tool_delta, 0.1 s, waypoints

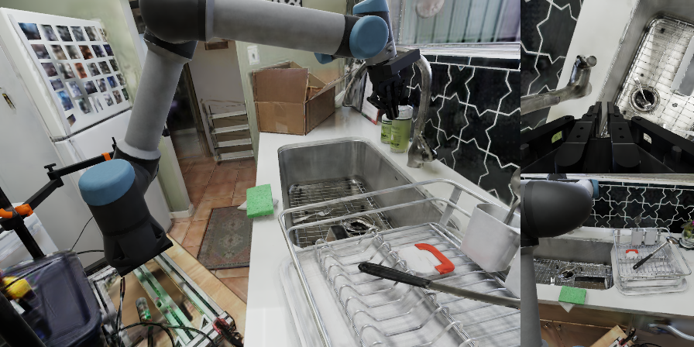R 360 222 751, 28 96 2, -90 27 -34, 8. Camera 435, -6 44 90, 99 14 0

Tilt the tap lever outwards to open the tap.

R524468530502492518499
